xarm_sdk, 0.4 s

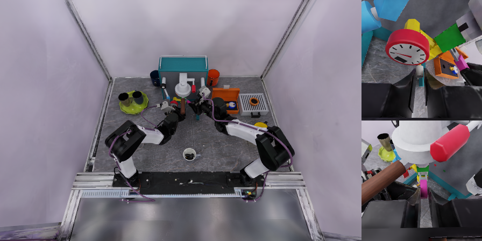R 374 -20 191, 71 69 -15, 70 -72 -2, 13. L 380 31 120, 96 -21 -18, -5 -76 65, 13. Camera -171 29 951, 50 1 -87, 0 -100 -1
right.set_servo_cartesian([374.0, -20.2, 190.7, -173.2, -81.2, 37.6])
right.set_gripper_position(136)
left.set_servo_cartesian([379.9, 31.3, 119.7, 105.7, -47.6, 65.7])
left.set_gripper_position(133)

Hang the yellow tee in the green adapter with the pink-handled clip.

right.set_servo_cartesian([383.7, -9.6, 191.8, -175.6, -81.6, 39.7])
right.set_gripper_position(0)
left.set_gripper_position(0)
